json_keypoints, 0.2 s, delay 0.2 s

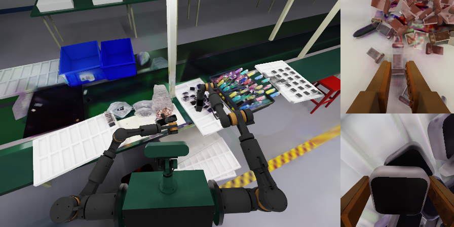R 695 -262 60, 24 -7 -97, 95 -17 25, 47. L 591 27 26, 54 22 -81, 37 -93 -1, 12. Camera -97 -4 1001, 62 -2 -79, -4 -100 0
{"right": {"points": [666.7, -253.3, 176.5, 663.3, -256.3, 51.9, 727.2, -267.9, 68.5]}, "left": {"points": [526.3, 0.2, 123.8, 596.8, 12.0, 26.1, 584.9, 42.1, 26.5]}}

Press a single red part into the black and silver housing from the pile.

{"right": {"points": [661.6, -251.9, 194.7, 665.1, -252.2, 71.5, 716.6, -268.8, 85.7]}, "left": {"points": [507.4, 12.6, 139.6, 581.5, 23.9, 45.4, 578.8, 43.6, 47.7]}}
